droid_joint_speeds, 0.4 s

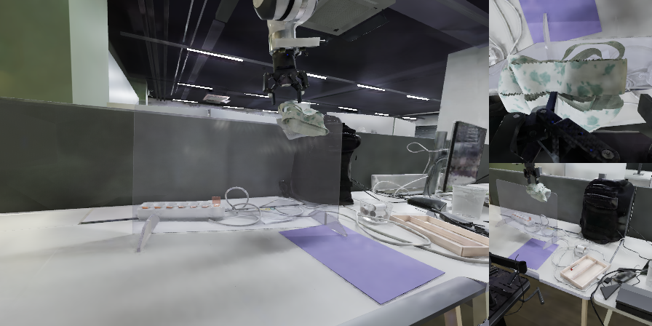R joints -7 16 3 -86 -9 100 12, 637 -87 425, -5 -15 -99, 27 95 -16, 88. Camera 50 316 290, 91 -40 -10, -40 -92 5

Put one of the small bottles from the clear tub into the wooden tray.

[0.01, 0.03, 0.03, 0.41, 0.00, -0.38, -0.03, 0.01]
